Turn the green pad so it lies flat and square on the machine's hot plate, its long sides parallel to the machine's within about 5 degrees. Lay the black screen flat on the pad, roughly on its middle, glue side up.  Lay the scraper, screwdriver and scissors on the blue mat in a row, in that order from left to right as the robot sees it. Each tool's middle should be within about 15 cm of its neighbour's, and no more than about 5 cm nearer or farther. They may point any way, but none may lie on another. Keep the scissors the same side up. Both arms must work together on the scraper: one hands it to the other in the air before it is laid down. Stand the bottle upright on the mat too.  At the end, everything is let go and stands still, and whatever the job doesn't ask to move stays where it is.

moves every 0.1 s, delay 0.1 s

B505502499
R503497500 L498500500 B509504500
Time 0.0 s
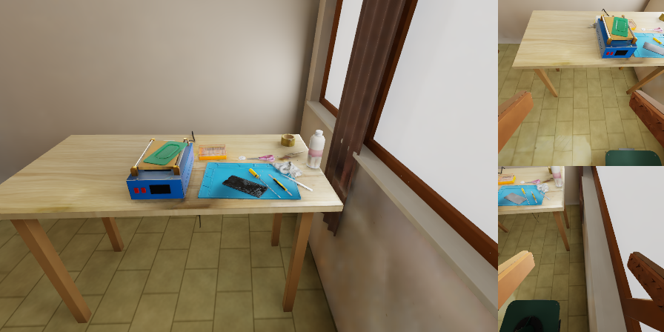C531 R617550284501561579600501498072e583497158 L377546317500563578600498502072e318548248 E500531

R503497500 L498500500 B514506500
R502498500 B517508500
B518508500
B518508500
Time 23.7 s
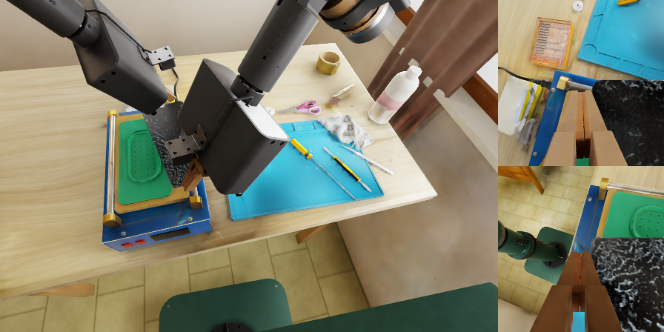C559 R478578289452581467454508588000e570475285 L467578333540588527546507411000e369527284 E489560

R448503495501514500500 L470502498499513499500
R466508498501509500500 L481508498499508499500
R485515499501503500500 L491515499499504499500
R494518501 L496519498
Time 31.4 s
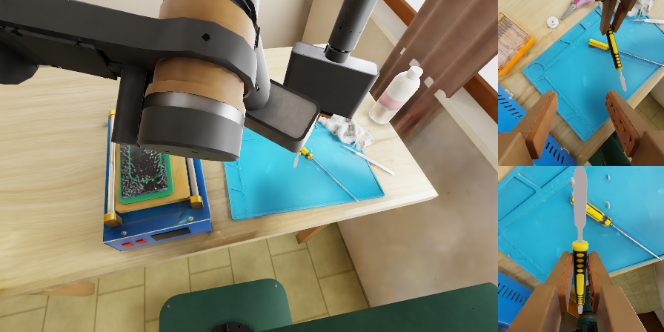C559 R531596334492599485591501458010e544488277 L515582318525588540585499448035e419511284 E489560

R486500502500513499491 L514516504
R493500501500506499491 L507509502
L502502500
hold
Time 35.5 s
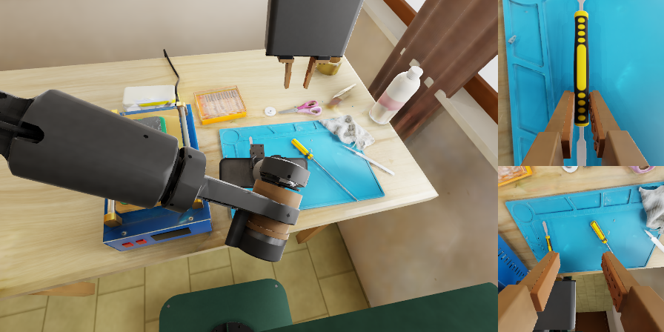C559 R527581348502598480600499507032e549494290 L509617317497588547600500506010e440524282 E489560

L500501500500500500516
L500500500500500500510
hold
hold
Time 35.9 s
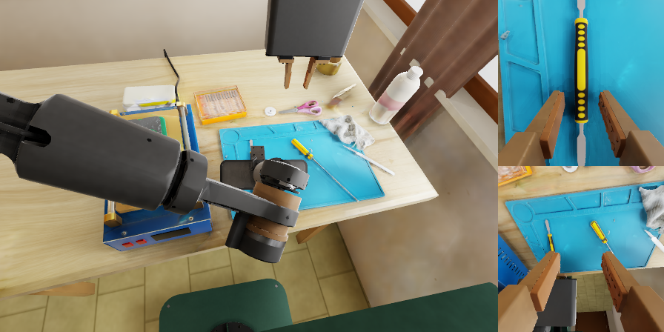C559 R527581348502598480600499507032e549494290 L509618317497588547600500506025e440524282 E489560

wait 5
L500488500
L500476500
L500460503
L499448505
L499443507
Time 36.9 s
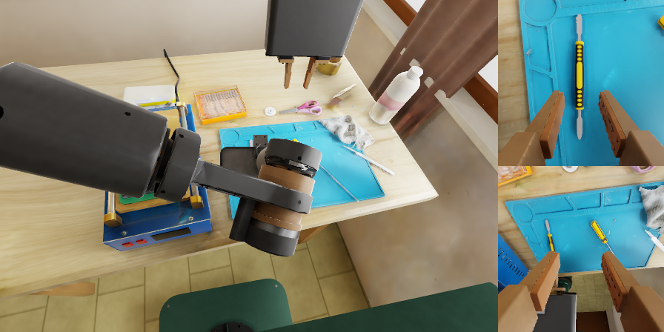C559 R527581348502598480600499507032e549494290 L510606317498589546600500506025e437520281 E489560

L498442507500501500500
L491448505500506499500
L483454504501510499500
R506507495500492500500 L471463503501516499512
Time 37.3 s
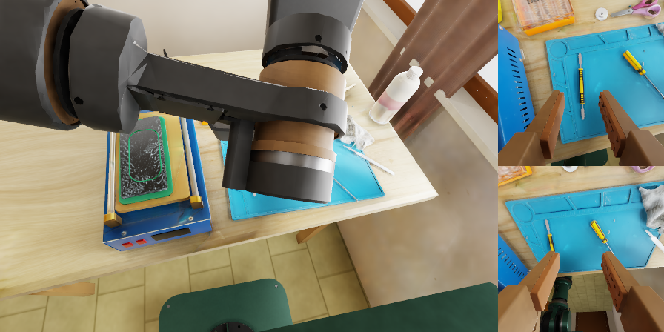C559 R527581348502598480600499507032e548493290 L506580319502589546600499497025e425510281 E489560

R512514491499485500500 L462470501501522499512
R518521484498477500500 L452479499501527499515
R523528480498470499500 L445485498500530499510
R522531479498470499500 L441488498500531499515
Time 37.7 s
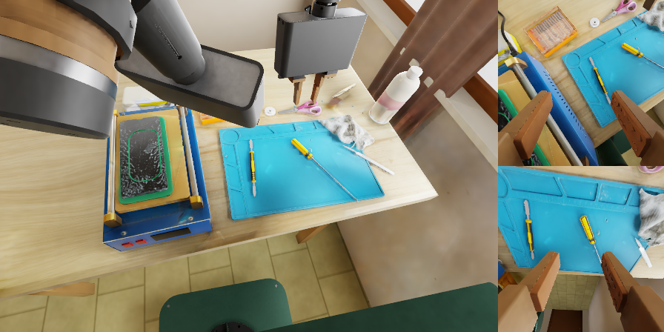C559 R536590342510597479591500541032e548492287 L486570319521588543589500455048e394510283 E489560

R521533480498472500500 L441489498500532498511
R511532488499485500500 L444490497500529498514
R503530495499497500500 L448490498500527498509
R501521498 L461493498500520499507
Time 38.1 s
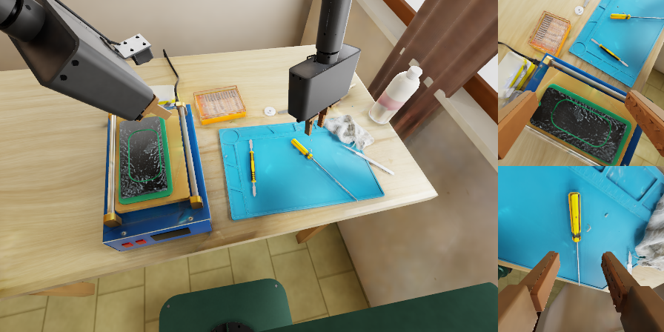C559 R541601337515597482578500563032e546491285 L465565318539587530562500421067e365520280 E489560

R500514499 L474496499500512499500
R500507500 L488498500500506499500
L497499501
hold
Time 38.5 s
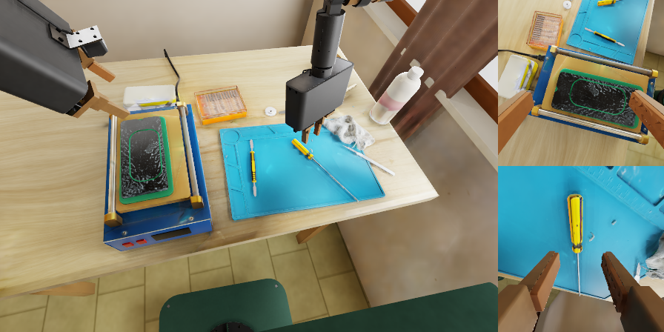C559 R541607336515597481578500563032e545494287 L455564318544586524548500412072e355527277 E489560

hold
R494508502500498500500
R489517504500497500500
R493523502500498499494
R498525500500500499494
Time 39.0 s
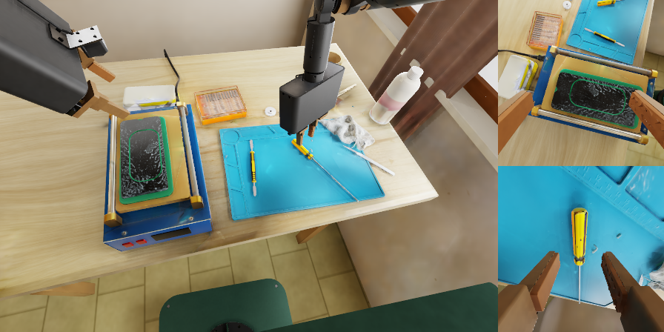C559 R539612337516597482576500565030e544496289 L455564318544586524548500412072e355527277 E489560

R500518499
R500511500
R500506500500500500473
R501502500500500500473
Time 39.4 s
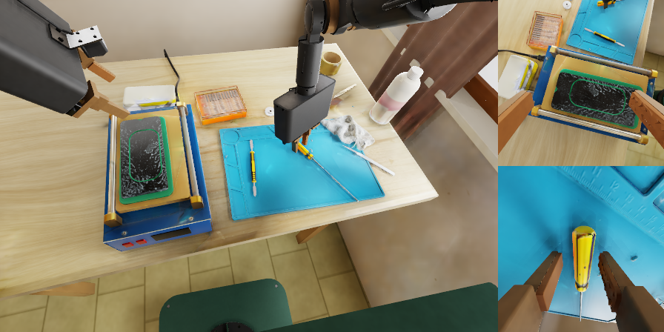C559 R538618337516597482576500565022e543500291 L455564318544586524548500412072e355527277 E489560

R500500500500500500483
R500500500500500500488
R500500500500500500488
R500500500500500500488
